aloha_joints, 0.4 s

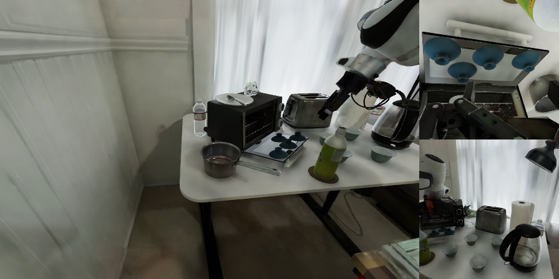R joints 32 -9 -15 -150 42 152 -68, 446 177 202, 15 42 -90, -77 62 16, 84. Camera -75 690 433, 86 -16 -48, -17 -98 1
[0.553, -0.162, -0.263, -2.622, 0.731, 2.661, -1.188, 1.00]

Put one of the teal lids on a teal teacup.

[0.538, -0.062, -0.112, -2.522, 0.320, 2.666, -0.457, 1.00]
